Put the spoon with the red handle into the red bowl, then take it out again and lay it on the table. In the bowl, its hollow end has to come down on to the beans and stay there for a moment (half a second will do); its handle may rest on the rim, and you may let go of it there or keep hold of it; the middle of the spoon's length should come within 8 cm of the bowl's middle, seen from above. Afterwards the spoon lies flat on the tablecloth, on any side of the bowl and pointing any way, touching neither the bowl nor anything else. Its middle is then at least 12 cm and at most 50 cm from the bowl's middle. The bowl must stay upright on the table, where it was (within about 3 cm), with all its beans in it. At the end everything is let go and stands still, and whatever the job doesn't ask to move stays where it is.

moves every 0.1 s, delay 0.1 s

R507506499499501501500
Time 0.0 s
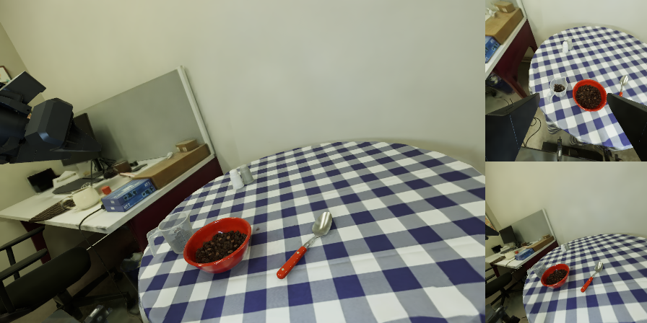C518 R427508348530565570592501461086

R514511498498502501500
R528521497497505503493
R536528497495506504493
R543533496494508505491
R544533496494508505500
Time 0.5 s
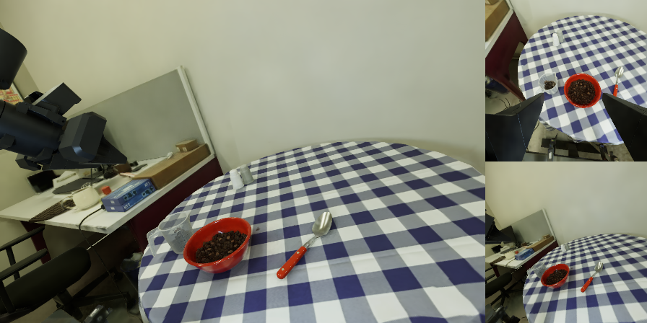C518 R439517346531570564589502454076

R544535496494508505488
R544535495494507505500
R544534495495507505488
R545534495495508505500
R546533495494508504488
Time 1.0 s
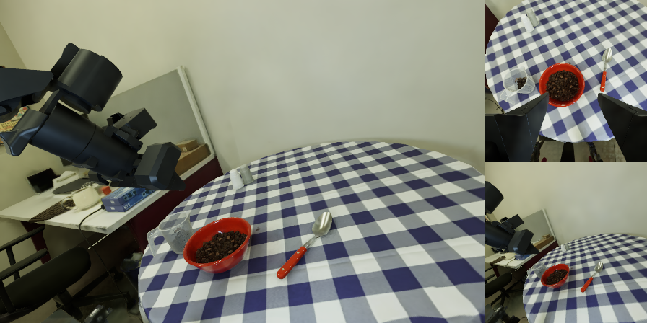C518 R461535343532579552582505443058

R545533495494508504500
R545533496494508505489
R545534496494508505500
R543535497495507504500
R542536497495507504500
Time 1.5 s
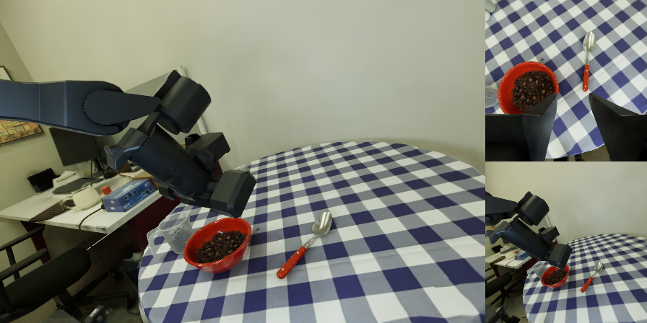C518 R483553341531587539573505432042

R536538500496506504500
R531539503497505503500
R518532505
R510523505
R504509504
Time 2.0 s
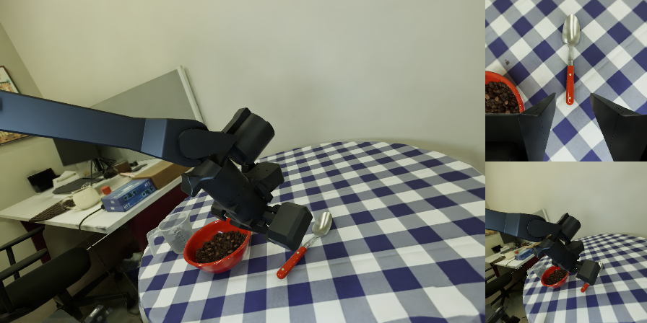C518 R497572341529590532568504427043

R502502501
hold
hold
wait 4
R502508503
R504517505
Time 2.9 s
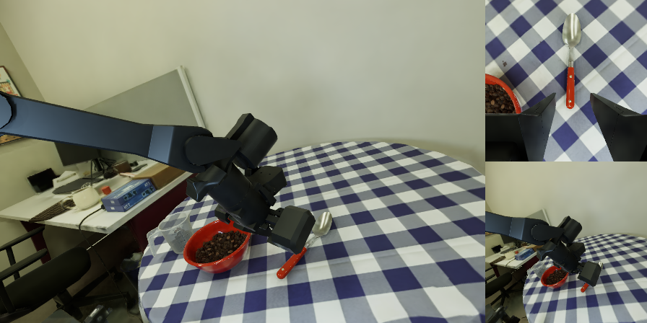C518 R498573342529590532568504426043

R506529508500501500500
R508536510500502500500
R507531509
R505523506
R503514504500500500489
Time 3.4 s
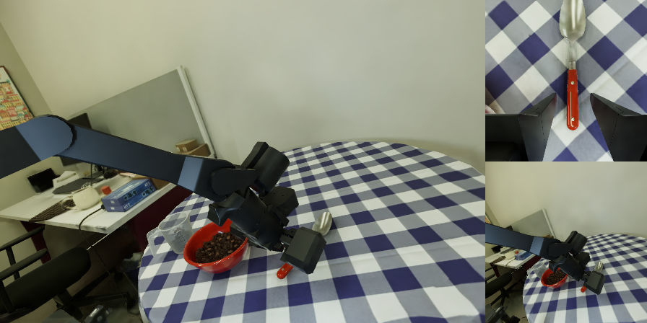C518 R500587346530590531566504425043

R503510503501500500489
R501506501500500501463
R500502501500500500474
R500500501500500500481
R500502499500500500488
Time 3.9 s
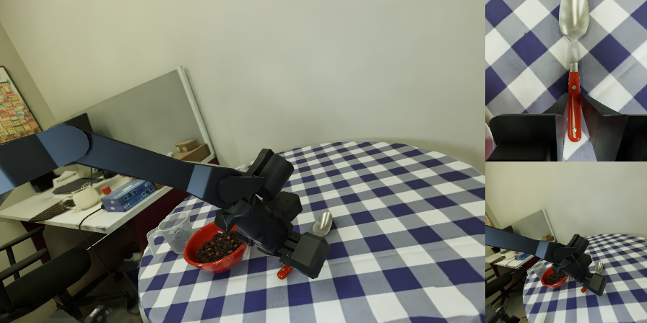C518 R501590347530590532566505425013

R500500501500500500488
R499502500500500501488
hold
hold
hold
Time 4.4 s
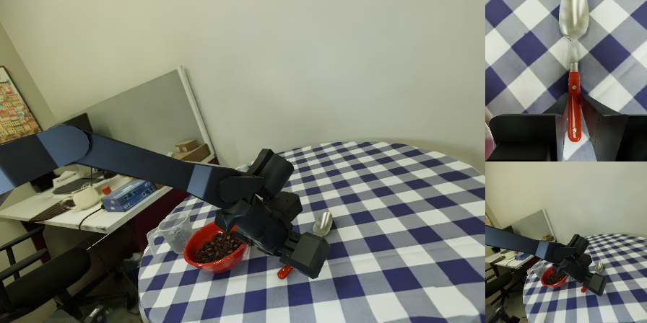C518 R501590347529590532566505425013

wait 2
R500491500
R500482500499500501490
R496465499497500502490
R493453499497500503490
R478453500495500506490
R466459499493500508490
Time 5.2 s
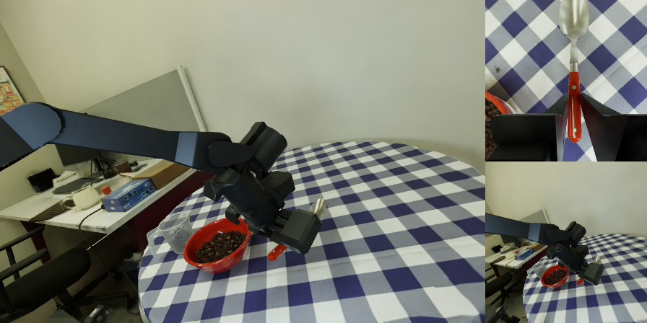C518 R499576346525593528566505425013

R453473498492500510490
R447482499492500510490
R444490499491500510490
R443492499491500510490
R444492499491500510490
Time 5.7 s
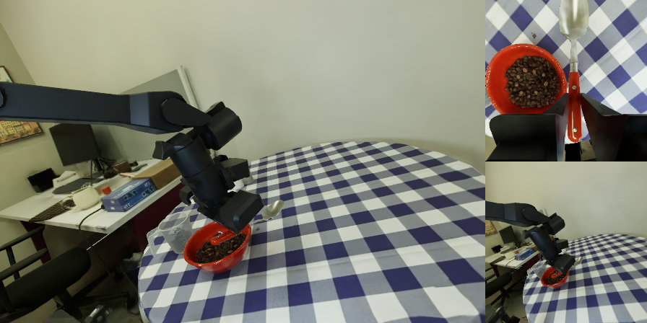C518 R474565346509599515566505425013

R444492500491501510490
R445493500491500510490
R448494500492500509490
R460494500494500507490
R472496501496501505490
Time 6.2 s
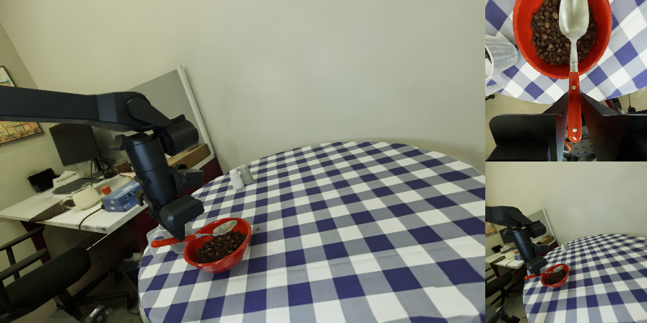C518 R448561347493600499565504424013

R487498501498500502490
R497498500
hold
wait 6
R501505501499500502490
R502510501497500504490
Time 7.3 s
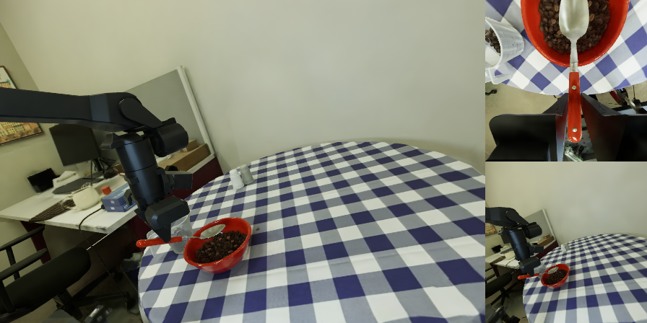C518 R443560347490599497564504424013

R503516502495500505490
R503518503495501505490
R502517502496501504490
R502514502498500503490
R501510501
